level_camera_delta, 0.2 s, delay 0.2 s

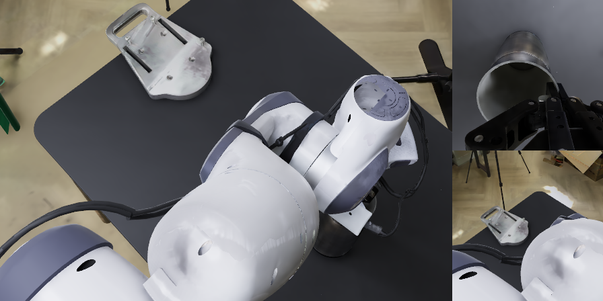R 189 948 325, 1 100 -1, -78 1 62, 4. Camera 1169, 0 92 39, 100 0 0

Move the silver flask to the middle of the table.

R501502505501500501496
